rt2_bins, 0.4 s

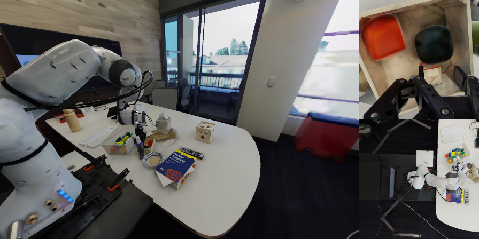R 494 122 43, -19 -5 -98, -95 -24 19, 49. Camera -6 -540 655, 78 45 -44, 49 -87 -1

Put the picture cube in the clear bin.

0 128 128 128 128 128 128 112
